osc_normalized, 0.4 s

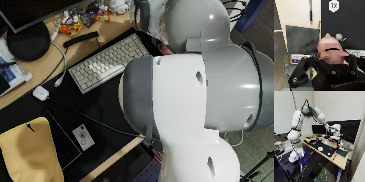R 411 -440 112, -1 1 -100, 13 99 1, 75. Camera 125 12 936, 25 -25 -93, -71 -71 0

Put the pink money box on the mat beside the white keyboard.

[0.129, 0.345, 0.003, -0.008, 0.005, 0.048, 0.20]
